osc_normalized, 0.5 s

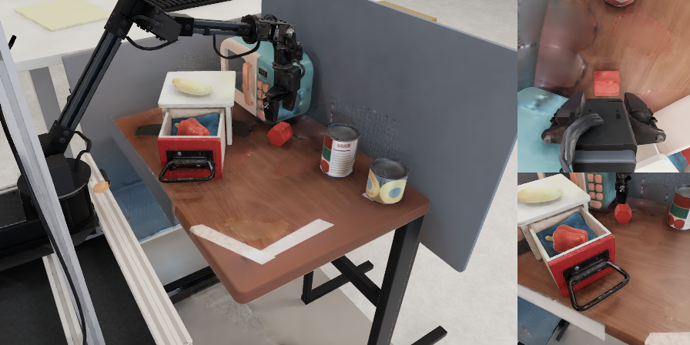R 440 50 72, 1 -1 -100, -91 -42 0, 55. Camera -12 -642 510, 41 70 -59, 87 -50 1

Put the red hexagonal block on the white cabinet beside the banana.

[0.003, -0.008, -0.002, 0.002, 0.003, -0.004, -1.00]
